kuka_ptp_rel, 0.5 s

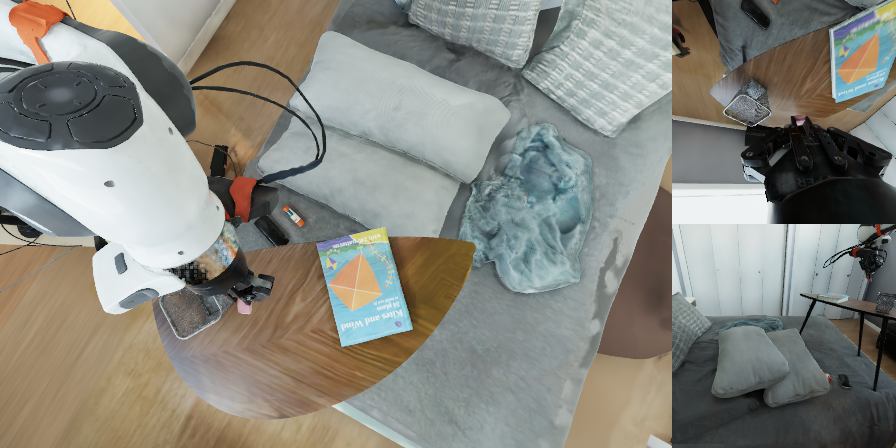R joints -24 20 -4 -79 -22 108 78, 592 -402 173, -1 -42 -91, 99 -16 6, 20. Camera 742 -342 622, 0 13 -99, 100 2 0

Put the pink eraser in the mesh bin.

PTP_REL {A1 -11.36, A2 -1.23, A3 -1.44, A4 -3.87, A5 16.60, A6 -5.33, A7 -14.91}
GRIP(0.4)
